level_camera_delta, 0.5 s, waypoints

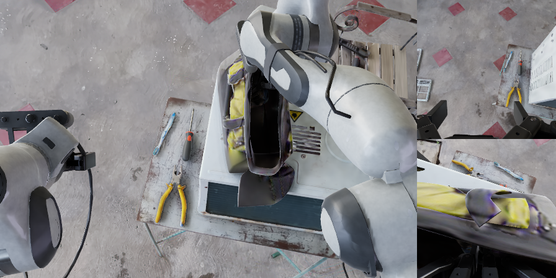R 132 1008 603, -20 98 -5, -17 2 99, 9. L -288 852 339, 0 88 47, 100 -1 2, 88. Camera 1438, 0 91 41, 100 0 0

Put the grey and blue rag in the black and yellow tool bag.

R499500500500500500523
